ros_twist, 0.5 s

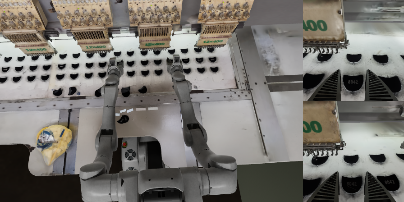R 790 -173 25, 81 -4 -58, -5 -100 0, 63. L 793 225 25, 82 2 -57, 2 -100 1, 63. Camera 32 26 1214, 35 -2 -94, -6 -100 0

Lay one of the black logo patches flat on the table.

right_twist: {linear: {x: 0.000, y: 0.000, z: -0.013}, angular: {x: 0.00, y: 0.00, z: 0.00}}
right_gripper: {position: 0.063}
left_twist: {linear: {x: 0.000, y: 0.000, z: -0.013}, angular: {x: 0.00, y: 0.00, z: 0.00}}
left_gripper: {position: 0.063}
